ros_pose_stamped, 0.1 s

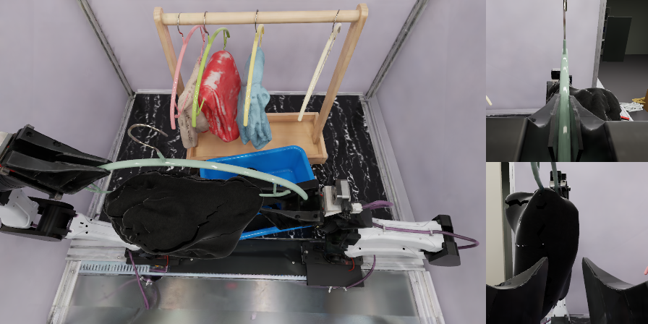R 14 -54 458, 2 70 71, 100 -4 0, 40. L -5 211 623, -2 -91 42, -100 3 0, 11. Camera -194 -18 972, 50 3 -87, 3 -100 -1
right_pose: {position: {x: 0.0142, y: -0.0540, z: 0.4581}, orientation: {x: -0.272, y: -0.264, z: -0.667, w: 0.642}}
right_gripper: {position: 0.0397}
left_pose: {position: {x: -0.0045, y: 0.2114, z: 0.6233}, orientation: {x: 0.378, y: -0.386, z: 0.586, w: 0.604}}
left_gripper: {position: 0.0111}

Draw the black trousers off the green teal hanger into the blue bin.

right_pose: {position: {x: 0.0132, y: -0.0560, z: 0.4741}, orientation: {x: -0.258, y: -0.254, z: -0.672, w: 0.646}}
left_pose: {position: {x: -0.0045, y: 0.2114, z: 0.6234}, orientation: {x: 0.378, y: -0.386, z: 0.586, w: 0.604}}
left_gripper: {position: 0.0000}
